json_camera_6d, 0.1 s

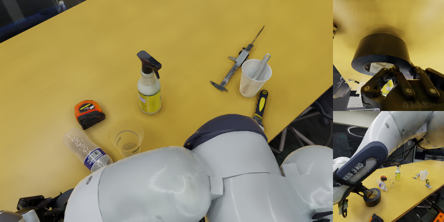R -263 235 758, 29 -8 95, -89 -39 24, 31. Camera 829, 0 -51 -86
{"arm": {"position": [-0.263, 0.235, 0.758], "rotation": [-0.352, 0.918, 0.185, -0.890, -0.389, 0.237], "gripper": 0.031}}

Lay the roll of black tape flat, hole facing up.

{"arm": {"position": [-0.265, 0.244, 0.774], "rotation": [-0.350, 0.920, 0.174, -0.890, -0.385, 0.245], "gripper": 0.000}}
